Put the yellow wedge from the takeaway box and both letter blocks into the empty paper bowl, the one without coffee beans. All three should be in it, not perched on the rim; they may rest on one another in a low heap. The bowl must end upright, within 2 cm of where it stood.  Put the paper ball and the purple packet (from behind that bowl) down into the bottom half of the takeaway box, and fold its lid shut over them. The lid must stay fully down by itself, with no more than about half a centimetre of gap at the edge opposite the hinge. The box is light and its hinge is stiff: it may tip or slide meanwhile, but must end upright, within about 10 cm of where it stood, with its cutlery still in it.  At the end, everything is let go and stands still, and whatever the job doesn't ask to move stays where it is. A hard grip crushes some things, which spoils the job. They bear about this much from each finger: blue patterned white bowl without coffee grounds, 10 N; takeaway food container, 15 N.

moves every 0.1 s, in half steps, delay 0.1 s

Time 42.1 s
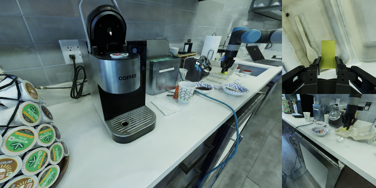C528 R667569473500600500593500537027

R502506500
R502506500
R502506500
R502506500
R502506500
R502504500
R501504496
R498500484
R494496468
R491488447
R487480423502498500490
R485478399
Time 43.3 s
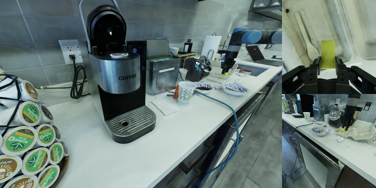C528 R667570469500600499593500537027

R481478375
R478482353502496500490
R474488338
R473494325
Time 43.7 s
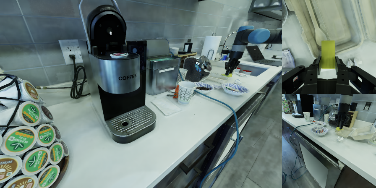C528 R665568456500600499592500538027

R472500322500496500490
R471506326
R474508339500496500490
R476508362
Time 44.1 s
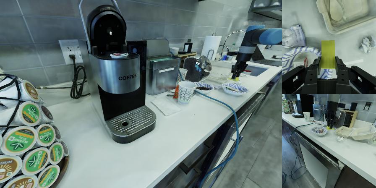C528 R663569435500600499592500539027

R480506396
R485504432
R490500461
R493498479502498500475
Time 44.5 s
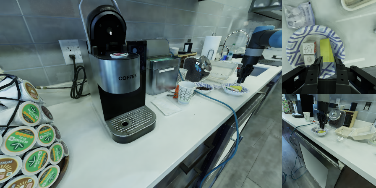C528 R661570421500600499592500540019

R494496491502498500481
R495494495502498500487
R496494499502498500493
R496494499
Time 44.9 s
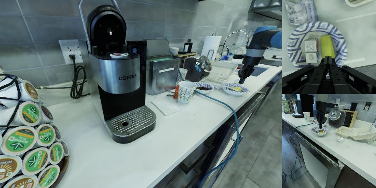C528 R661570420500600499592500540001

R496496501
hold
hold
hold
